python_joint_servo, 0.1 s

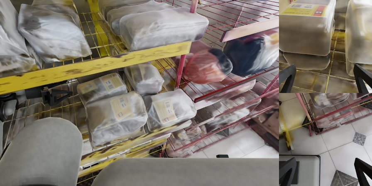R joints 59 67 5 -127 45 7 19, 236 -281 -216, 62 0 -79, 1 -100 0, 89. L joints 18 44 41 -108 30 14 -84, 477 367 103, 53 -79 -33, -83 -56 0, 87. Torso joints 644. Base. Camera 64 61 505, 69 0 -73, 0 -100 0
right.servo_j([1.036, 1.165, 0.087, -2.217, 0.787, 0.122, 0.340])
right.gripper.move(0.089)
left.servo_j([0.322, 0.773, 0.718, -1.879, 0.515, 0.247, -1.461])
left.gripper.move(0.087)
torso.move(0.644)
base.move(0.000, 0.000, 0.000)

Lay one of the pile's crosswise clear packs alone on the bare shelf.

left.servo_j([0.257, 0.849, 0.606, -1.770, 0.550, 0.170, -1.462])
left.gripper.move(0.089)
